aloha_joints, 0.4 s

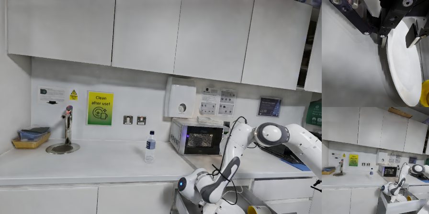R joints 20 50 22 -102 -48 96 79, 427 182 -166, -12 -79 -60, -9 -59 80, 36. Camera -115 962 509, 86 -50 -11, -49 -87 11
[0.342, 0.877, 0.389, -1.780, -0.839, 1.671, 1.378, 0.41]

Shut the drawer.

[0.356, 0.811, 0.440, -1.716, -0.779, 1.556, 1.365, 0.41]
